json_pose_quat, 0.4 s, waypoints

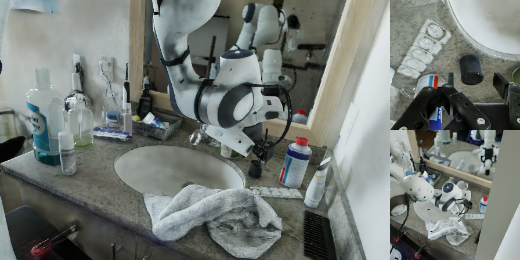R 607 -218 67, 44 -15 -89, 33 94 1, 62. Camera -52 -369 400, 81 45 -37, 52 -85 11
{"arm": {"position": [0.607, -0.218, 0.067], "rotation": [0.234, 0.166, 0.957, -0.037], "gripper": 0.062}}

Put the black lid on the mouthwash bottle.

{"arm": {"position": [0.632, -0.224, 0.027], "rotation": [0.238, 0.164, 0.956, -0.040]}}
